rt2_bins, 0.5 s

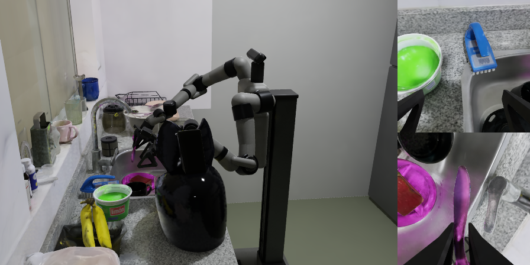R 608 -20 108, 54 12 -83, 76 36 54, 15. L 565 298 171, 83 -6 -55, -7 -100 0, 85. Base. Camera 480 1762 821, -9 -93 -34, -99 10 0

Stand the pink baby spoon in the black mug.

0 132 166 107 99 130 165 255 128 128 128 128 128 128 14 128 128 128
